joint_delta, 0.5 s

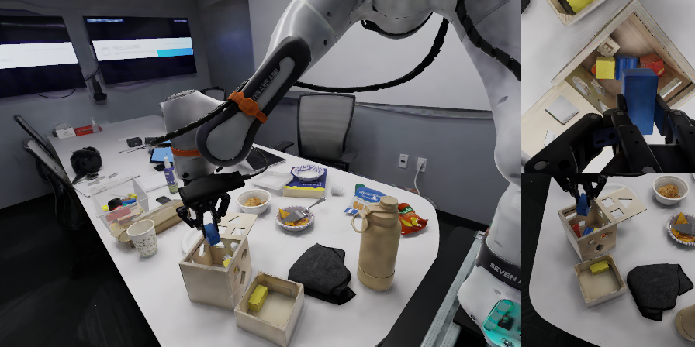R joints -13 35 43 -111 -36 134 62, 548 288 206, 1 0 -100, 22 98 0, 29. Camera 32 516 603, 71 -57 -42, -66 -75 -10

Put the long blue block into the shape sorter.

R500509502508506495495471
